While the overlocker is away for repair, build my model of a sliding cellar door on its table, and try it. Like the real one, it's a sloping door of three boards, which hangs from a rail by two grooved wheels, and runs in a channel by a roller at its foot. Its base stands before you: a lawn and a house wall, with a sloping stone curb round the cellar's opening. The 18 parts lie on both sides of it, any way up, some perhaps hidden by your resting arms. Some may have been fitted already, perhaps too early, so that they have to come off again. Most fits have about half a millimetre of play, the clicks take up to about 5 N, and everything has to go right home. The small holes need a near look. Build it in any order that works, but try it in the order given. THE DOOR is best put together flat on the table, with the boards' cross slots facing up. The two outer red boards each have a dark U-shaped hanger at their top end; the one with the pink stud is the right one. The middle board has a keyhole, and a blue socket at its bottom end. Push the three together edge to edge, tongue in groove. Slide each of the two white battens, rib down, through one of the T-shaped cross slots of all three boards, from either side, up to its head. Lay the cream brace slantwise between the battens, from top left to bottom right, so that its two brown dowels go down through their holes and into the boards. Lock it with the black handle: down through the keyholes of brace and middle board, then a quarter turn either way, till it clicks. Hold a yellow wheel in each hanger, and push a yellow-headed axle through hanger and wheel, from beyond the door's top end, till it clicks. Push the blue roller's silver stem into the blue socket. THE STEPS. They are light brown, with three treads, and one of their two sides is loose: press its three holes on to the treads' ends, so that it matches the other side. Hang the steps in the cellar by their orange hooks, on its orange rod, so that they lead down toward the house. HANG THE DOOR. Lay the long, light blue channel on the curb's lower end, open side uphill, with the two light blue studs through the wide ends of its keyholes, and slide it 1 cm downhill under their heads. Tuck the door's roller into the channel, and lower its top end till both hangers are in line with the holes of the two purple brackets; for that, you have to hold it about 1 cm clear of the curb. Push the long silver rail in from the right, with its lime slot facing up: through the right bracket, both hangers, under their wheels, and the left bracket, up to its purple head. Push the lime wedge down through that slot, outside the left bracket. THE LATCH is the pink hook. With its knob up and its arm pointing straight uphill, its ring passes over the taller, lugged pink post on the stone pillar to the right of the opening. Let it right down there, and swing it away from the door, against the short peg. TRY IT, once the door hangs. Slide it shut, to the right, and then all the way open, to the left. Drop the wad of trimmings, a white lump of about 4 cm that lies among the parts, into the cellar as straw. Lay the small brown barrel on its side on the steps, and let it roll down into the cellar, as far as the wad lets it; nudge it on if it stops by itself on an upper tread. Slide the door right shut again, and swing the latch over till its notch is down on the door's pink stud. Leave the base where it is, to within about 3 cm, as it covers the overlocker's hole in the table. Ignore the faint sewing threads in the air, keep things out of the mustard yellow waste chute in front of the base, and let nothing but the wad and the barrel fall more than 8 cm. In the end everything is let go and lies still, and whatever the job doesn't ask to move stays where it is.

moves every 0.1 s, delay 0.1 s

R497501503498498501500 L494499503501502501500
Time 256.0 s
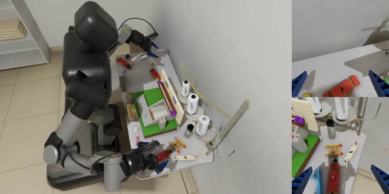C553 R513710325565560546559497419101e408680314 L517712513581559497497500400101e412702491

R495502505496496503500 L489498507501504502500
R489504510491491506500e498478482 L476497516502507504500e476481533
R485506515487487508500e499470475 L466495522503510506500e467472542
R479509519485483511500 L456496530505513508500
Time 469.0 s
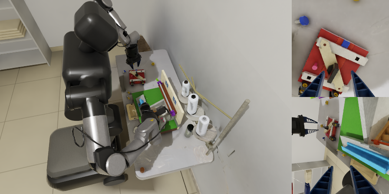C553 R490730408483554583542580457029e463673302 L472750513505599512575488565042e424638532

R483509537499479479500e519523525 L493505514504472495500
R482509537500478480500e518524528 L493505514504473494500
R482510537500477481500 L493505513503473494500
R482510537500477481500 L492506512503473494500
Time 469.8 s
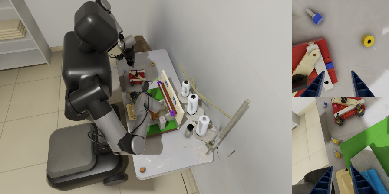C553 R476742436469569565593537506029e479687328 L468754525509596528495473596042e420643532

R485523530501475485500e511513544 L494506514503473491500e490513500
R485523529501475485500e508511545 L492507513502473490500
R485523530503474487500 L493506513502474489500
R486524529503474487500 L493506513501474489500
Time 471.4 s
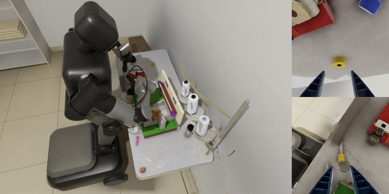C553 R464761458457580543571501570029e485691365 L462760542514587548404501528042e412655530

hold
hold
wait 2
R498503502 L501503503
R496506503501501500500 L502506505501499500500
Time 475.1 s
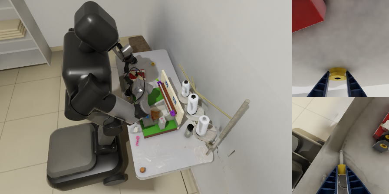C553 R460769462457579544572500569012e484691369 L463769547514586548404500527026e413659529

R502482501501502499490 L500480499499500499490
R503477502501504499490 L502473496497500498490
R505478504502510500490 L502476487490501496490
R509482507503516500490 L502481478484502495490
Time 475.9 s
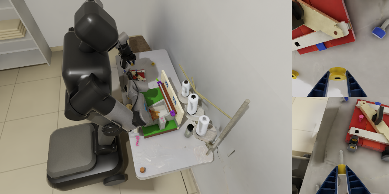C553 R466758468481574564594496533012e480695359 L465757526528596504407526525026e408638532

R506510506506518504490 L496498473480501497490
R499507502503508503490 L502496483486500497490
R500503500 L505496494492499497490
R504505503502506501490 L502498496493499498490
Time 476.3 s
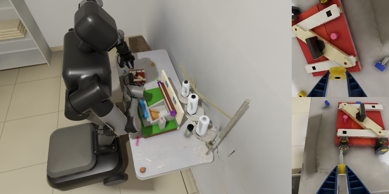C553 R467761469489570571598499517012e471700355 L465756517532593481409536520026e408634532

R504506502502505500490 L500499490490500499490
R500505499 L503498490491499498490
R501505500 L503497480484499497490e483519498
R501504500 L501498482486500498490e484519498
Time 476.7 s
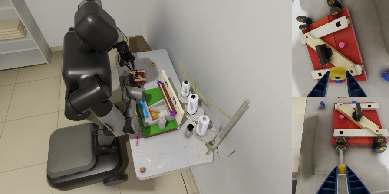C553 R468763470492568572599498513012e469701355 L466755510534587465410542516026e405638531

R500507500500501501490 L500498478482499497490
R500505500 L503495466475502496490
R500503499e505498500 L502496462472502497490
Re507497500 L504498464473503497490
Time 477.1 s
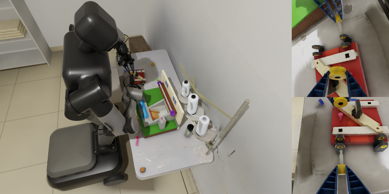C553 R468764470491568573599500512012e469701355 L466754496536569437412548502026e401653529

R502501499 L505499465474503497490
R502501499 L506505474480502498490
R502501499 L504511482486502499490
L503511491493501499490
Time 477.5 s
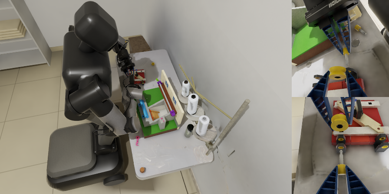C553 R468764470491568573599499512012e470701355 L467755484534545417413549491026e404670524

L503511498e505517491
L501507501e501509494
L501501501
L499500502
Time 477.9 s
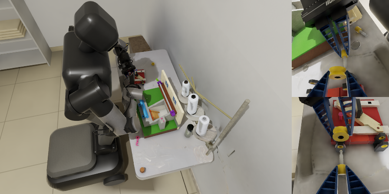C553 R468765470492568572599499512012e470701355 L467758482534543417414550490026e406676521

L500500502
L500500503
L500500503
hold
hold
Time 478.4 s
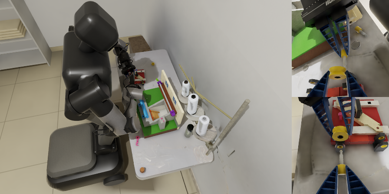C553 R468765470492568573599499512012e470701355 L467758483534544417413548490026e407675521

hold
L499501501499500505490
L499502501499499511490
L500502501499499513490
L500502500499500512490
L500502500499500512490
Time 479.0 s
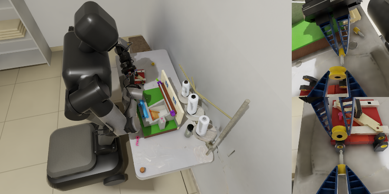C553 R468765470492568573599499512012e470701355 L467759483528547416406533488026e409675522

L500502501499500512490
L500501500500501507490
hold
hold
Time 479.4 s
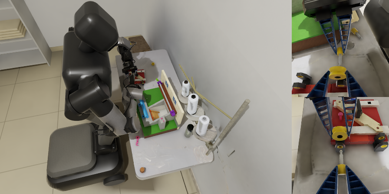C553 R468765470492568573599499512012e470701355 L466759483522549416403522488026e413674523

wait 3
L501500500
L500501500
L500502500
L500504500
L500505499
L500505499
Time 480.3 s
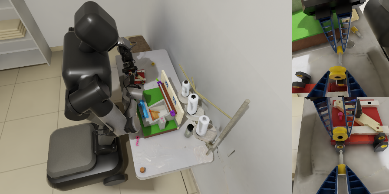C553 R468765470492568573599499512012e470701355 L467760484522549416403522488026e414675522

L500505499
L500500500
L500500500
hold
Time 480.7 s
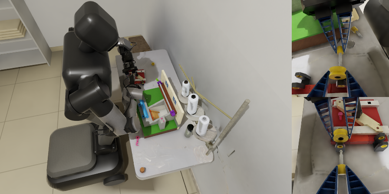C553 R468765470492568573599499512012e470701355 L467760483522549416403522488026e414675522

hold
hold
L499499500499500501490
L498498500499501501490
hold
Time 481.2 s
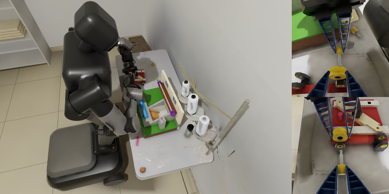C553 R468765470492568573599499512012e470701355 L467760484521549415403522488026e414675522

hold
L500502500
L500505500
L500506499
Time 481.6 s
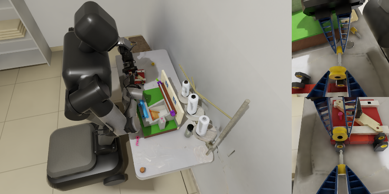C553 R468765470492568573599499512012e470701355 L467760484521548415403521488026e415675522

L499506499
L500504499
L500505499
L500506499
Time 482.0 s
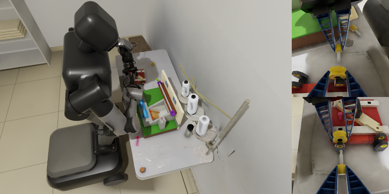C553 R468765470492568573599499512012e470701355 L467763484521549415403521488026e416677521

L500504499
L500503499
L500504499
L500506499
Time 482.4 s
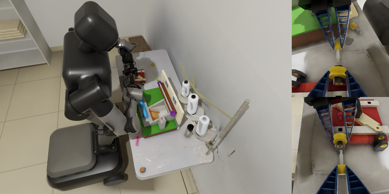C553 R468765470492568573599499512012e470701355 L467765484521549415403521488026e417679520

L500504499
hold
Le503497502
Le503497502
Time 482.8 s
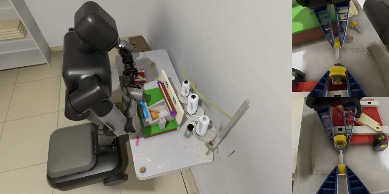C553 R468765470492568573599499512012e470701355 L467766483521548415403521488026e418679519

hold
hold
hold
hold
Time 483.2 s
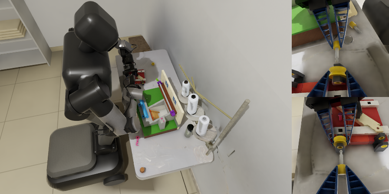C553 R468765470492568573599499512012e470701355 L467766483520549415403521489026e418679519

hold
hold
hold
R499500500500501499505
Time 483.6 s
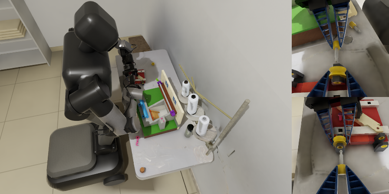C553 R468765470492568573599499512012e469701355 L466766483521549415403521489026e418679519

R497501501500502498500
R495499502
R498499502
R500499505
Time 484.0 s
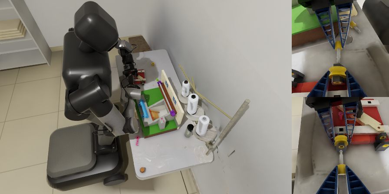C553 R467765470494569573599498511012e468702356 L467766483521549415403521489026e418679519

R500499508
R500499510e505498510
R501500509e506498510
R500500509
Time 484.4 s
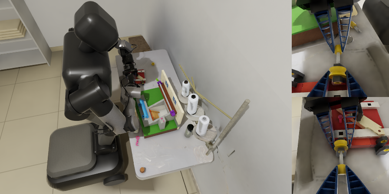C553 R467765473494569573599498510012e468701358 L467766483521549415403521489026e418679519

R499500509
R499499506
R499499506
R499499507
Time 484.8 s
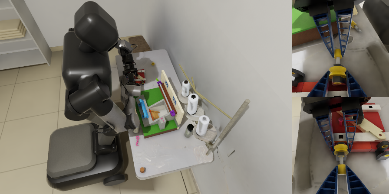C553 R467765476494569572599498510012e469701361 L467766484521549415403521489026e418679520

R499499507
R499499506e505497507
R499499506e506497507
R499499506
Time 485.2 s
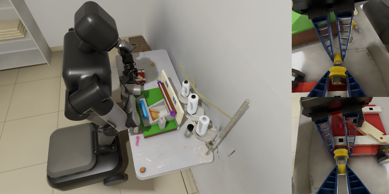C553 R467765478494569572599498510012e470701363 L467766484521549415403521489026e418679520

R499499505
R499499505
R499499505
R499499505
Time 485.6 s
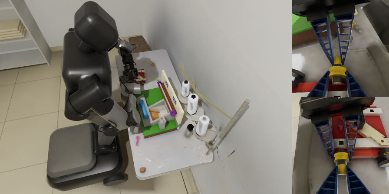C553 R467765479494569572599498510012e470700365 L467766484521549415403521489026e418679520

R500500500
R500500500
hold
hold
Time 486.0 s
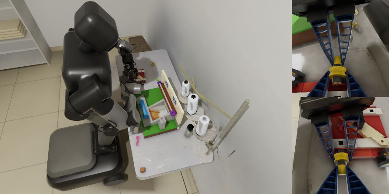C553 R467765479494569573599498510012e470700365 L467766484521549415403521488026e418679520

hold
R500500500500500500514 L499500499500500500514
R500500501500500500507 L499500499500500500507
hold
